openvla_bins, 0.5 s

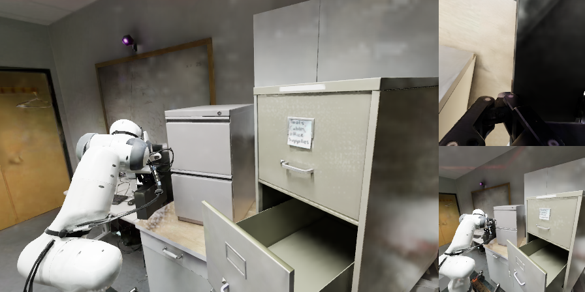R -403 243 1292, 8 93 36, -98 0 21, 55. Camera 756, -5 -97 -23

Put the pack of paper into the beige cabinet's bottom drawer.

128 88 67 125 78 115 45
